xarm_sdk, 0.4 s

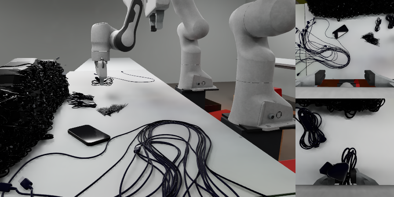R 508 -189 67, 2 -1 -100, 12 -99 1, 17. L 329 310 307, 0 3 -100, -2 -100 -3, 78. Camera 468 1012 261, -16 -96 -23, -99 16 0
right.set_servo_cartesian([507.9, -188.6, 66.7, 179.5, -1.2, 6.9])
right.set_gripper_position(190)
left.set_servo_cartesian([328.5, 310.2, 307.0, -178.5, 0.1, -1.4])
left.set_gripper_position(850)

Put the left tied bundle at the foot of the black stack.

right.set_servo_cartesian([605.2, -212.0, 38.0, 179.8, 0.3, 5.9])
right.set_gripper_position(163)
